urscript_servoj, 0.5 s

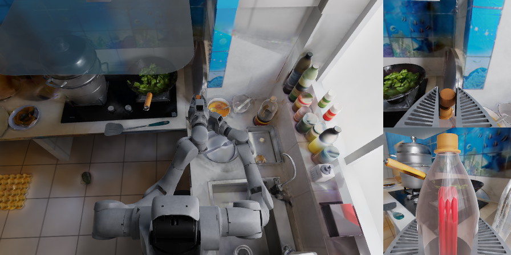R joints -39 -28 -15 -82 22 -6 40, 658 -71 137, 64 74 -20, 76 -65 1, 105. L joints 35 -19 38 -112 -17 60 55, 643 -90 306, 94 -1 -34, -1 -100 0, 31. Camera -92 -32 1322, 48 -2 -88, -1 -100 2
servoj([-0.6822, -0.4968, -0.2595, -1.4373, 0.3925, -0.0970, 0.7062]) # right
rq_move(31) # right
servoj([0.6104, -0.3350, 0.6645, -1.9558, -0.2914, 1.0425, 0.9666]) # left
rq_move(190) # left

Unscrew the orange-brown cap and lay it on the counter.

rq_move(117) # right
servoj([0.6089, -0.3357, 0.6609, -1.9560, -0.2838, 1.0456, 0.9675]) # left
rq_move(255) # left
